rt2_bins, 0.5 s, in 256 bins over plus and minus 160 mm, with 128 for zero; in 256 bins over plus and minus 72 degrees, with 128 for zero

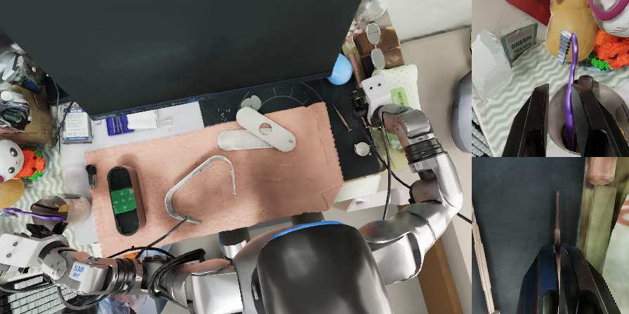R 278 -309 10, 41 0 -91, 15 -99 7, 4. L 153 515 167, 49 75 -45, 80 -59 -10, 17. Camera 162 64 743, 8 -2 -100, -22 -98 0

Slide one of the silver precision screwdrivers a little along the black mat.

0 126 135 134 128 128 128 255 128 128 128 128 128 128 201
